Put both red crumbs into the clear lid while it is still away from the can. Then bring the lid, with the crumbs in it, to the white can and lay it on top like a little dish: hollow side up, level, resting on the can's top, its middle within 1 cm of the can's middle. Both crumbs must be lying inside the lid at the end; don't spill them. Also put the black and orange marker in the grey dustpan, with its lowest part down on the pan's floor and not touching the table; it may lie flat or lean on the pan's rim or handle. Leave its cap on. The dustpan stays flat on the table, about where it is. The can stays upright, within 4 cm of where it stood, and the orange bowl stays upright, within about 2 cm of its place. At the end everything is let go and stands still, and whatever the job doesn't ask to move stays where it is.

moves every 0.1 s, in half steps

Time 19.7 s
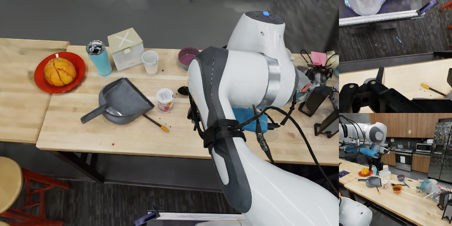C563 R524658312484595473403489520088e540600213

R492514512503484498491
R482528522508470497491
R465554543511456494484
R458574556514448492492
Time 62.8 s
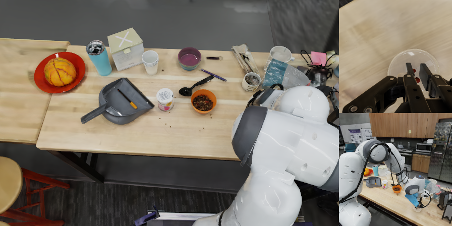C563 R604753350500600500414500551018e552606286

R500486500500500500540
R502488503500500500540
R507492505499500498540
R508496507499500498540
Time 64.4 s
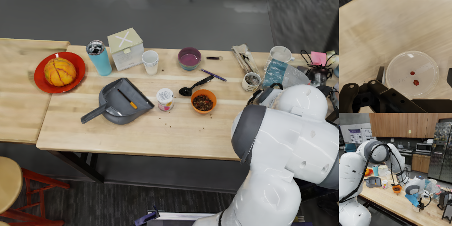C563 R604754350499600499414499551088e552607288

R514524514
R516520513
R516518513
R516518513
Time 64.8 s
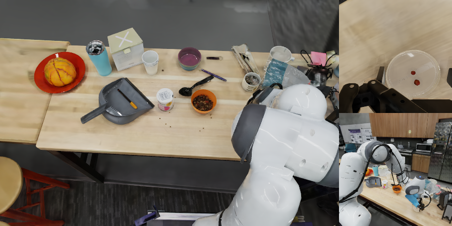C563 R604755351499600499414499551088e553608289

R511516511
R508514507
R504508505
hold
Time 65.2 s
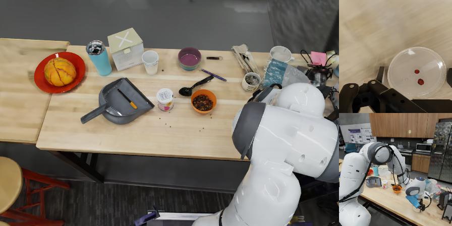C563 R606757352500600500414500551088e554609291

hold
R499494498
R499494498
R498496497
R498496497
R498496497
R498496497
R498496497
R498496497
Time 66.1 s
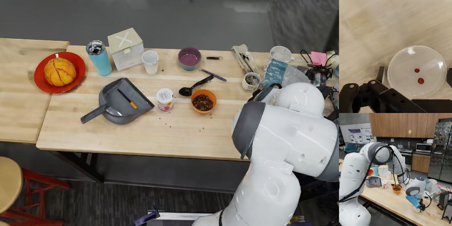C563 R606757352500600500414500551088e554610291

R498496497500500500474
R498496497500500500473
R498496497500500500476
R496498495500500500484
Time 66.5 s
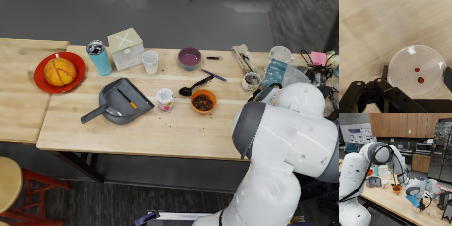C563 R606757353500600501414500551078e554609291

R498500494498500501484
R498500494498500501484
hold
hold
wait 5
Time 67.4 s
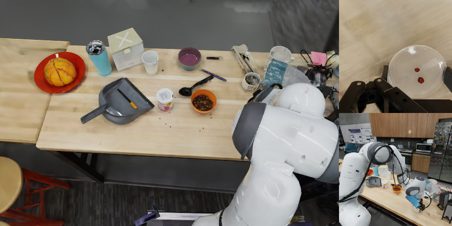C563 R606757352500600500414500551078e554609290

hold
hold
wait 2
R501488502
R501476502
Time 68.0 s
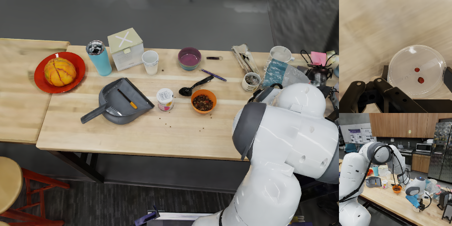C563 R605757352499600500414499551078e553609290

R501456502
R500440503
R492412503500494497490
R487390506500488497490
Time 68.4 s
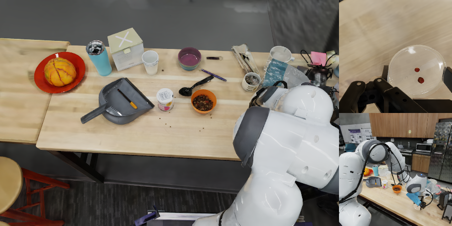C563 R606748352499600500412500548078e552605284

R452378513500482497490
R419374521502478499490
R378406530502476499490
R353438537502476499490
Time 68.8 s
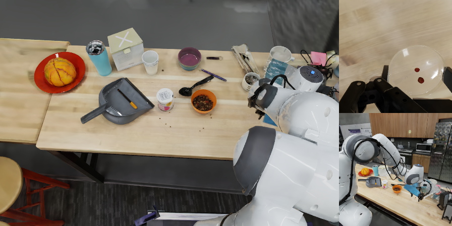C563 R596731356499600500406499535078e549599272

R339472541499474498490
R337492545499474498490
R339502548499474496490
R345504549499474496490
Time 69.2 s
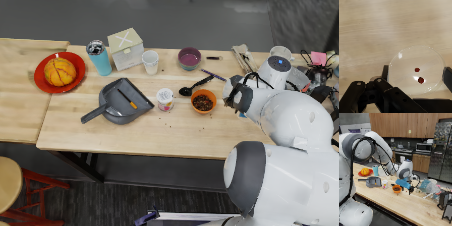C563 R571728363498600500402498519078e545597268

R346502550499476496490
R347500552499476496490
R349498558501476494490
R349500564499474496490
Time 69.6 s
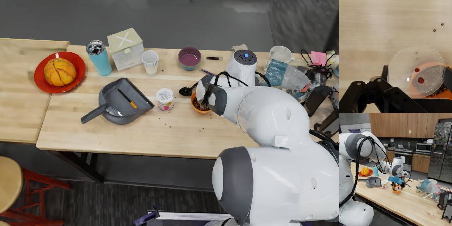C563 R546727368498600501400498503078e541598269

R348504566499474496490
R347510570499474496490
R345512572499476496490
R342516574498476494490
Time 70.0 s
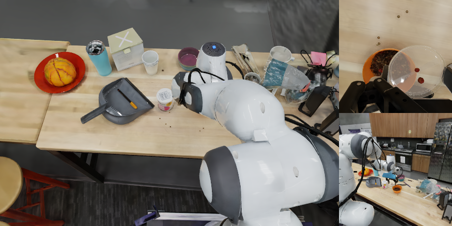C563 R523725375498600501401498486078e536599273

R342516574498476494490
R340518575498476494490
R359524570499476496490
R377530564498476497490
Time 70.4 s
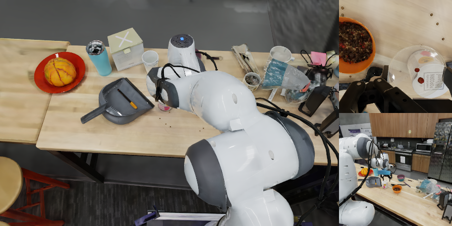C563 R501724382498600501404499472078e529603280

R408538555498484497490
R430544547498490497490
R454548539
R468548530
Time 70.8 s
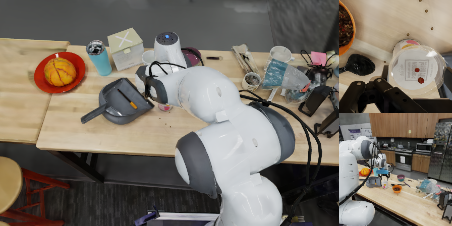C563 R492728386499600500406499466078e526607286

R477544523
R482540519
R484534518
R484530518
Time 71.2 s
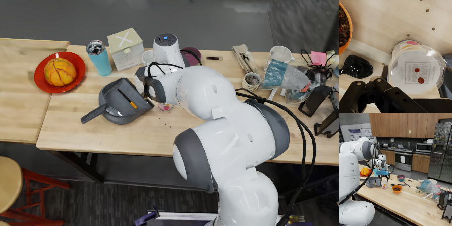C563 R491731386499600498406499466078e525608288

R482528519
R483526521
R483524521
R483524521
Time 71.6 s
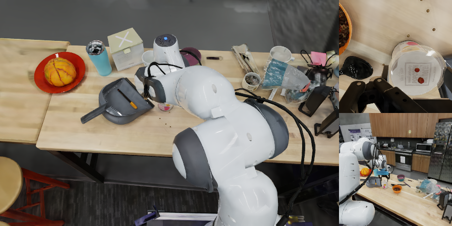C563 R491732386499600498406499466078e524609289

R483522521
R483522521
R484520518
R488516514
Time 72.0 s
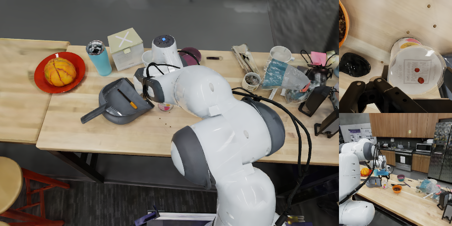C563 R490734388500600499406499465078e524610290

R493508508
R498502504
R500496500
R500494497
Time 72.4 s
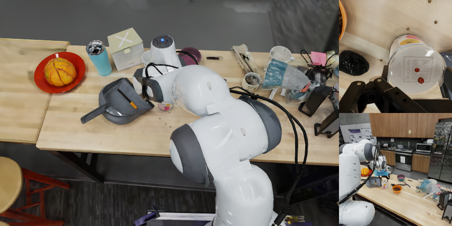C563 R489735389500600500406500466078e523611292

R502494496
R501496494
R502496493
R502496493
R502496493
R502496493
R502496493
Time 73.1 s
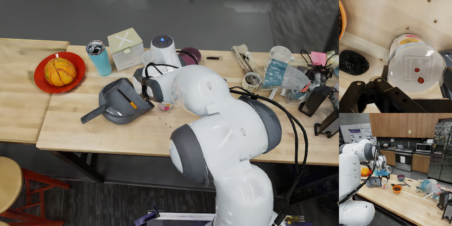C563 R489735390500600500406500466078e523611292

R502496493500500500514
R502498493500500500510
R502498493500500500510
R502498496
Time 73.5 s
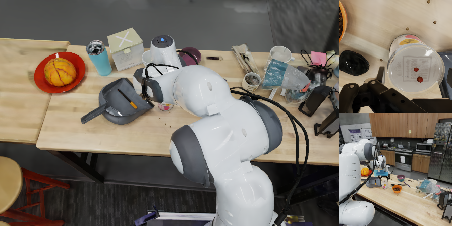C563 R489734389500600500406500466088e523611291

R500492497
R502486499
R500474500
R500462500
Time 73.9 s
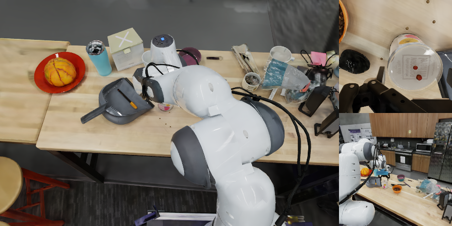C563 R489732389499600501406500466088e524609290

R502444496
R502428493
R506414485
R508406481
